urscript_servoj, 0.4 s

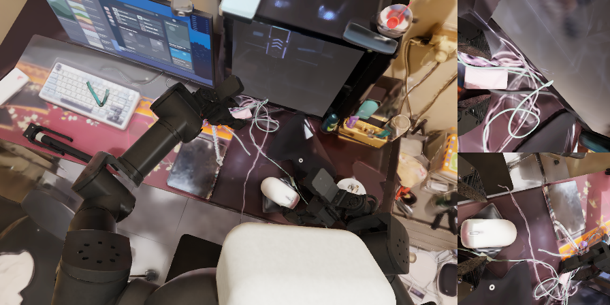R joints -6 -30 37 -137 26 73 63, 328 -42 125, 19 54 -82, 94 -34 0, 80. L joints -33 28 -36 -72 10 39 -36, 568 168 8, 41 -46 -79, -76 -65 0, 54. Camera 104 65 1052, 30 9 -95, 30 -95 0
servoj([-0.1113, -0.5172, 0.6402, -2.3974, 0.4507, 1.2741, 1.1010]) # right
rq_move(35) # right
servoj([-0.5678, 0.4964, -0.6237, -1.2568, 0.1783, 0.6834, -0.6273]) # left
rq_move(107) # left

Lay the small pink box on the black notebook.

rq_move(34) # right
servoj([-0.5734, 0.4919, -0.6258, -1.2452, 0.1770, 0.6750, -0.6277]) # left
rq_move(110) # left
